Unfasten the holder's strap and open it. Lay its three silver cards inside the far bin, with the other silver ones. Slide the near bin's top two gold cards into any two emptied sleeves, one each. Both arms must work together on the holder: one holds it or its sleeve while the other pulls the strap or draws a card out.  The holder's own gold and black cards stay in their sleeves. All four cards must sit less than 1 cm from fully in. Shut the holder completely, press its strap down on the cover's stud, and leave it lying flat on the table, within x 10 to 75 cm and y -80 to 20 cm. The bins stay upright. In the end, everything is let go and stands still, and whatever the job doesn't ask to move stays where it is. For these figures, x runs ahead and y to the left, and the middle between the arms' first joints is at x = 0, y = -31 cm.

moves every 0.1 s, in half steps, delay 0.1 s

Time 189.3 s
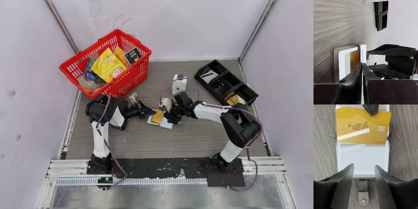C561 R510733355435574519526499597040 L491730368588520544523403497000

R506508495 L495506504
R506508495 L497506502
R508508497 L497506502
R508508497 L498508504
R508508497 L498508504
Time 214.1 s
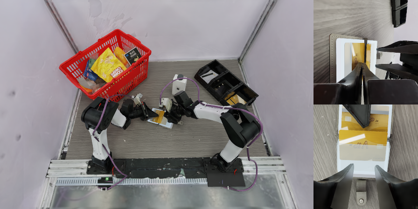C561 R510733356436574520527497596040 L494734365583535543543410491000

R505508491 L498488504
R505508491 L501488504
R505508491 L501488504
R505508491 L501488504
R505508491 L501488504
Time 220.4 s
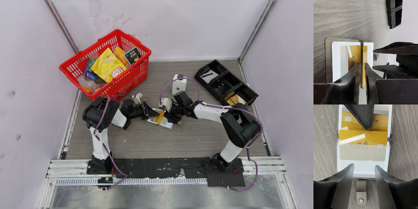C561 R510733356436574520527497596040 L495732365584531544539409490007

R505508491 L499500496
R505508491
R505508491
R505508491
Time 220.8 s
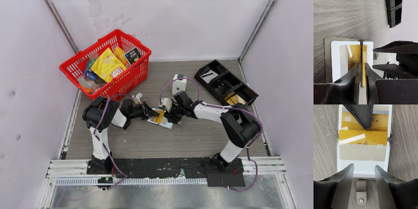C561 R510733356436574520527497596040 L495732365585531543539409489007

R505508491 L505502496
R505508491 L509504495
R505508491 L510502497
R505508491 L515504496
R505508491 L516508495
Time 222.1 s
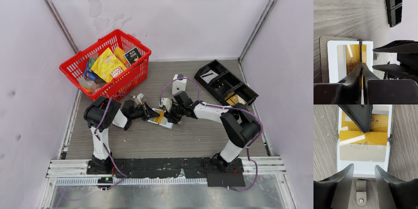C561 R510733356436574520527497596040 L497733364584531544539409489000

R505508491
R505508491
R505508491
R505508491
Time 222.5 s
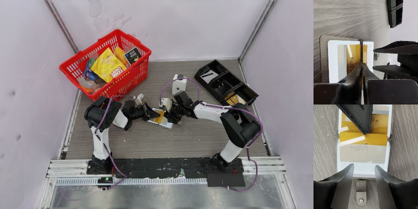C561 R510733356436574520527497596040 L497733364584531544539409490000

R505508491
R505508491
R505508491
R505508491
R505508491 L506500498
R505508491 L512500496
R505508491 L515500496
R505508491 L518500494
R505508491 L518498497
R505508491 L517498499
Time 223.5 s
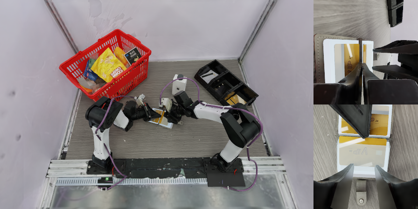C561 R510733356436574520527497596040 L499734363584532544540409489000

R505508491 L513498500
R505508491 L508498501
R505508491 L505496504
R505508491 L504496505
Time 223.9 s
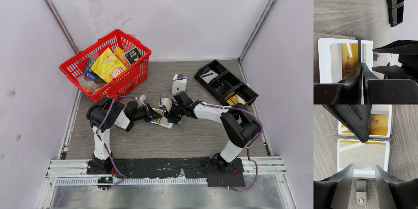C561 R510733356436574520527497596040 L500734363584532544540409490000

R505508491 L504496505
R505508491 L504496505
R505508491 L504496505
R505508491 L504496505
R505508491 L502496503
R505508491 L502496503
R505508491 L502496503
R505508491 L502496503
R505508491 L502496503
R505508491
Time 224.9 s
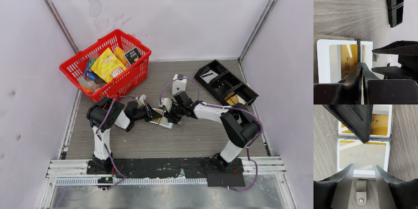C561 R510733356436574520527497596040 L501733363584531544540409490000

R505508491
R505508491
R505508491 L500500500500500500514
R505508491 L500498500500500500506
R505508491 L500498500500500500507
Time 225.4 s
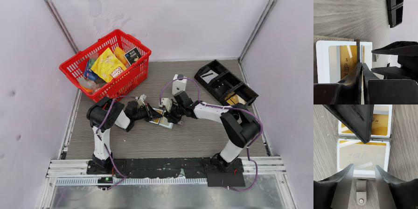C561 R510733356436574520527497596040 L501733363584531544539409489005

R507508492
R507508492 L491496502
R507506492 L482492503
R505508491 L472484506
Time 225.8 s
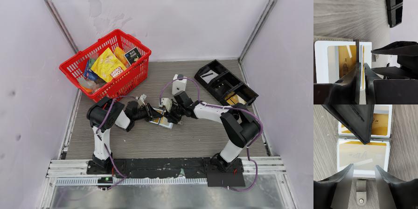C561 R510733356436574520527497596040 L501733363584531544539409489005

R505506491 L463476508
R504496492 L456468509505500506500
R504484495 L455462504511498514500
R505474496496500498500 L461470495516498528500
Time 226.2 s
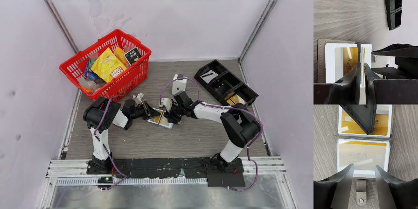C561 R510733356436574520527497596040 L497731366583531546540409490005

R504464499497500502500 L461484489518494539500
R506458498503500518493 L457504487520488548500
R509452498508502534493 L455520484517486555500
R510448497514504547489 L453530481517484558500
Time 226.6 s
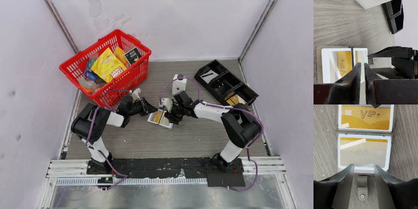C561 R514734354438576519529499596034 L493722368575535555554418479005

R501442502518504559494 L450532481516484561500
R473426518524500557500 L447530483516482561500
R453416531526496550500 L443530486519482561500
R447416533523492540500 L445530487519480561495
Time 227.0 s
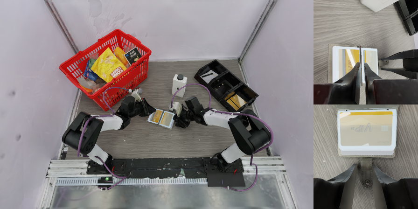C561 R521736350432570522534503594028 L491722367564543563570433475005

R450424531521492534500 L443530491519480561495
R458430525518494529500 L438538492521478563500
R463434524516494528500 L434538496521478560500
R466440521516494523500 L441534495517482548500
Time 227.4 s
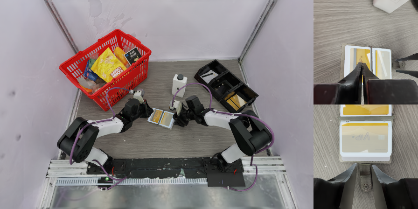C561 R517732352427564524533502594028 L487723367546549574587458473000

R473452518513494517500 L444536496512486539500
R481470515509496511500 L450532498509488531500
R490482513505498506500 L458532497509490528500
R494490512 L465530497510492525500
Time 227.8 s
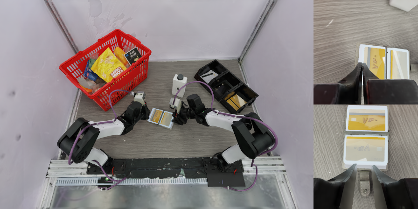C561 R515728353422557525531500595028 L482726367536550578593471476000

R497494510 L469532496508492524500
R499498506 L469534496508492524500
L470530498506494521500
R502504499 L475522497504496515500
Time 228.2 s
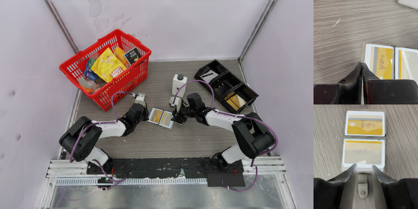C561 R514726355421555526530499595028 L481728368530550581595480477000

R502506499 L476516496503496510500
R502506499 L481514495502496509500
R502506499 L479516493501496507500
R502506499 L481518492499498508500
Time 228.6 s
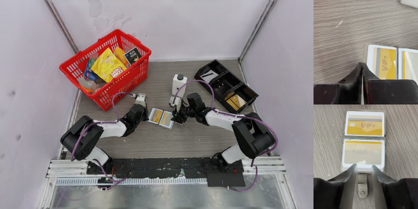C561 R514726355421555526530499595028 L480729368528549583596482478000

R502506499 L484516492498498507500
R502506499 L489510496
R503506498 L494504499
R503506498 L496504498
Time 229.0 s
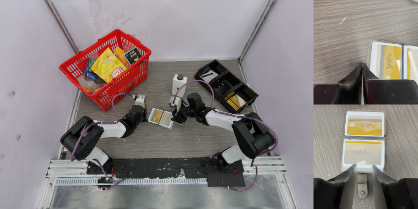C561 R514726355421555526530499595028 L478730367526550583596485479000

R502506499 L499504498
R502506499
R502504499
hold
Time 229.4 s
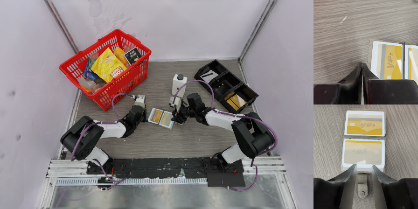C561 R514726355421556526531499595028 L478731367526550583597485479000

hold
hold
hold
hold
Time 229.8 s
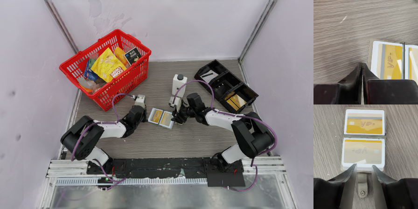C561 R514727355421556526531500595028 L478731367526550582597485479000

hold
R504510499501502502500 L503508500
R508518497 L506516501
R508520497 L507516502
R509528493500504500500 L508512504
R512532493 L509504505
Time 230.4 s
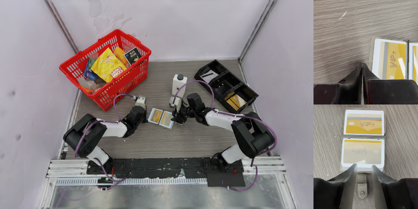C561 R514727355421556526531499595028 L477734367525552581597487479000

R514534492 L509504505505500496500
R512532493 L508504504
R511524494 L505506504
R509518495 L505508504
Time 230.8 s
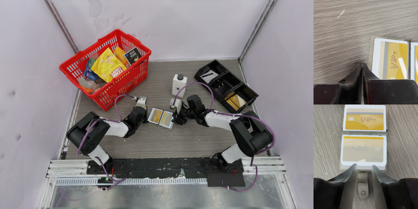C561 R515730354422557526531499595028 L478736367525552581597487479000

R509514498 L505504504505498496500
R509514495 L503504500
R509514495 L500504497
R511516494 L499504496
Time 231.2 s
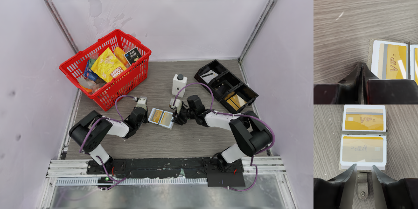C561 R515730354422556527532499595028 L479736368526550583597486479000

R509514495 L499504496
R504508499 L499504496
L499504498
L499504498
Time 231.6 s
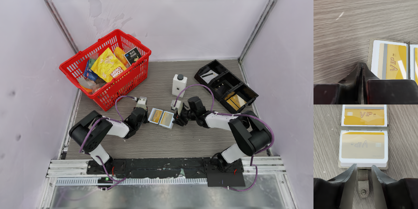C561 R516732354422556527533499595028 L479736368526549583597486479000

L499504498
L499504498
L499504498
L499504498
L499504498
L499504498
L498504497
L500504497
L500504497
L500504497
L499504498
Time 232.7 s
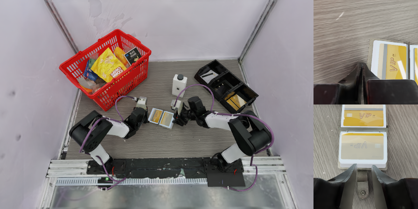C561 R516732354422556528533499594028 L479736368525549583597485479000

L499504498
L499504498
L500504497
L500504497
L499504496
L499504498
hold
L499502498
R499504498 L499502498
R498510497 L499502498
R495514496 L499504498
R492514499 L500502497
R485504507 L500502497
R480496513507502502500 L500502497
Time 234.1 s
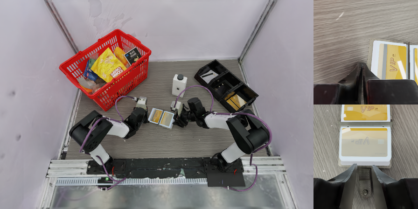C561 R517735353423558526533502594028 L479736368525549583597485479000

R475490514508502504500 L499502498
R472488516508502504500 L499502498
R472486519508502504500 L498502497
R472486519508500504500 L499502498
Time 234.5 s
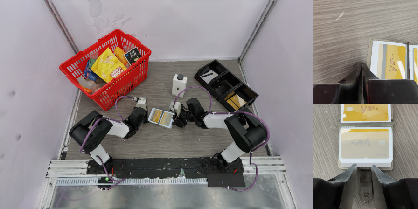C561 R515736353423558527534502594028 L479736368525549583597485479000

R473486518508500504500
R475486517507500502500 L499502498
R479486516507500502500
R481486515507498502500
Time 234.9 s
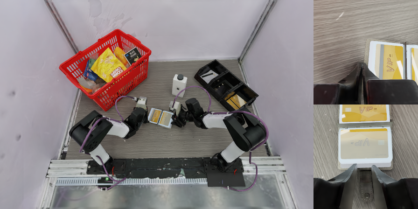C561 R514736353423558528535501594028 L479736368525549583597485479000

R481486515507498502500
R483486513507498502500
R484486512507498502500
R490488510
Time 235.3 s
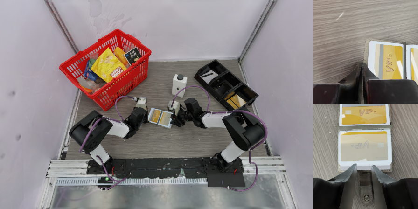C561 R513736354423557527534501594028 L479736368525549583597485479000

R492488509
R493488508
R493490508
R496490508
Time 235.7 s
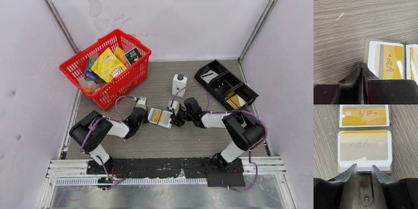C561 R513735354423557528534500594028 L479736368525549583597485479000

R496492505
R496492505
R496494505
R500496503
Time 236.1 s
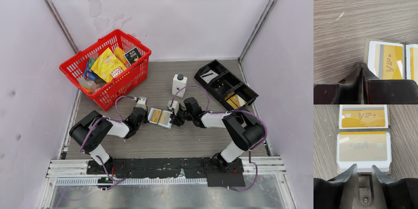C561 R512735355422556528534499594028 L479736368525549583597485479000

hold
R505504496
R505506494
R505506494
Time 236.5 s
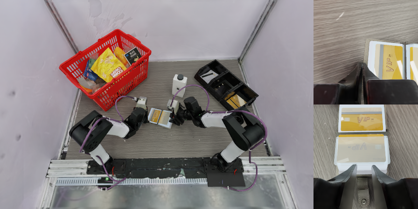C561 R511734356422555529534498594028 L479736368525549583597485479000

R505506494
R505506494
R504506495
R504506495
R504504495
R504506495
R504504495
R496500495
R488494494
R479484499
R471470502
R460452511
R448436515
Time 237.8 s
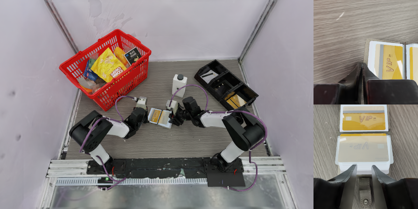C561 R511734355423558528533499594028 L479736368525549583597486479000

R434432523502502506500 L495484491
R434444526501504504500 L491466482
R440472524497506500500 L475456461
R442496522493506498500 L466446446
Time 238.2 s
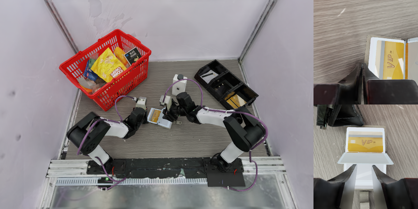C561 R499723358420554528531496595028 L476736364524555580597488479000

R459514516492508496500 L476444463509500493500
R464520515494508495500 L476440466514500489500
R463518518496508498500 L473444465514498489500
R456512521497506500500 L468450459514498489500
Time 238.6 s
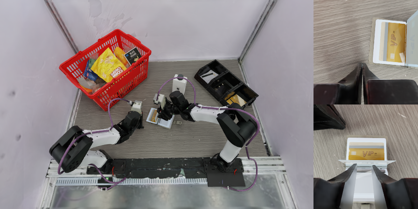C561 R493726359422556527532498595028 L470732354524557579597489478000

R457516523 L484450479516498488500
R458516525501506502500 L500458503514496489500
R479480519502506503500 L505472516512496493500
R499444516504506502500 L509474521514496492500
